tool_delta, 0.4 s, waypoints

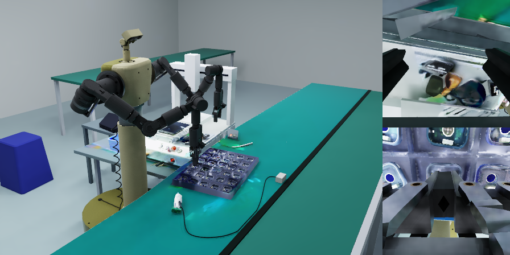R 23 807 1673, 0 100 0, -43 0 -90, 0. L 174 741 2177, -1 100 1, -33 0 -94, 78. Camera 859, 0 34 94, 100 0 0

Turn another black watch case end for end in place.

R643571492503516512500 L500500500500500500500
